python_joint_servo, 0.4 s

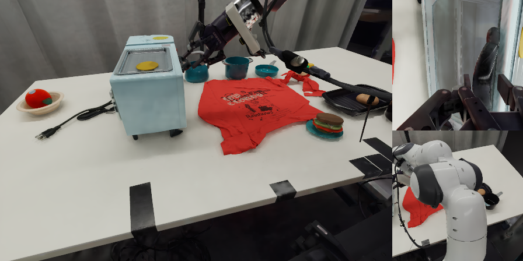R joints -24 36 31 -99 48 134 -21, 707 170 192, 18 76 -62, 14 61 78, 40. Camera 137 378 391, 73 -28 -62, -38 -93 -3
arm.servo_j([-0.425, 0.633, 0.537, -1.722, 0.834, 2.338, -0.364])
arm.gripper.move(0.040)

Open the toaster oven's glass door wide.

arm.servo_j([-0.420, 0.656, 0.537, -1.701, 0.836, 2.337, -0.361])
arm.gripper.move(0.036)
